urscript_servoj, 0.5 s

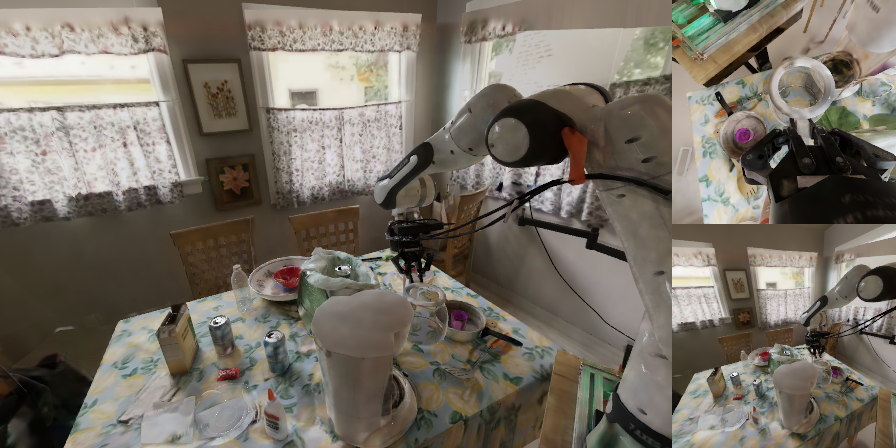R joints -7 31 -18 -101 18 101 11, 498 -160 218, -37 34 -86, 68 74 0, 26. Camera 158 552 722, 63 -68 -36, -75 -66 -7
servoj([-0.1139, 0.5373, -0.3209, -1.7621, 0.3088, 1.7567, 0.1986])
rq_move(179)

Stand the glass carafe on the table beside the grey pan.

servoj([-0.1456, 0.6138, -0.3232, -1.6849, 0.3442, 1.7352, 0.2097])
rq_move(254)
